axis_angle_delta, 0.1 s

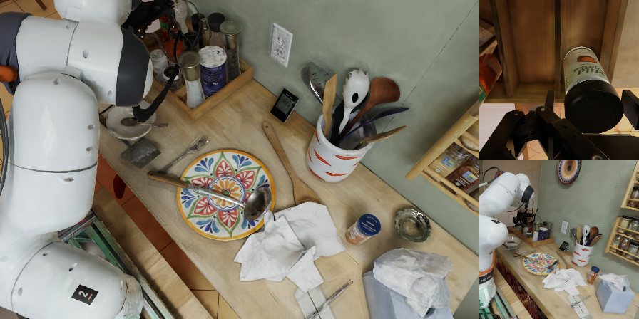R 493 586 95, 0 18 -98, -100 -1 0, 70. Camera 157 -259 824, 34 35 -87, 73 -69 1

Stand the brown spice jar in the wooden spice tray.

position: -0.1 -0.1 2.6; rotation: -0.34 0.90 0.28 0.1; gripper: 7.0
